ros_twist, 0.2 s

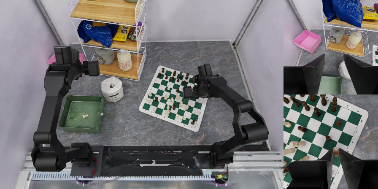R 328 -255 65, 34 1 -94, 4 -100 0, 10. L 353 307 286, 76 2 -65, 3 -100 0, 39. Camera -172 13 946, 49 3 -87, 1 -100 -3

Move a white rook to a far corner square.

right_twist: {linear: {x: 0.254, y: -0.141, z: -0.020}, angular: {x: 0.00, y: 0.00, z: -0.18}}
right_gripper: {position: 0.005}
left_twist: {linear: {x: 0.000, y: 0.000, z: 0.000}, angular: {x: 0.00, y: 0.00, z: 0.00}}
left_gripper: {position: 0.040}
